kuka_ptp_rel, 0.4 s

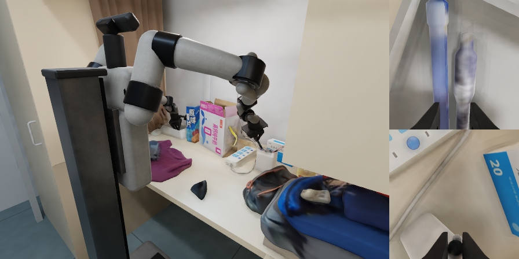R joints -66 51 -76 -90 40 39 -9, 531 -248 145, 50 2 -86, 73 -54 41, 9. L joints -46 26 -37 -44 -17 23 -52, 584 350 33, 24 1 -97, -85 -48 -21, 19. Camera -359 -616 526, 71 61 -34, 65 -76 0

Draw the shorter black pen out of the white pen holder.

R: GRIP(2.7)
L: PTP_REL {A1 0.03, A2 0.25, A3 -0.49, A4 -0.43, A5 0.52, A6 0.25, A7 0.22}
L: GRIP(20.1)
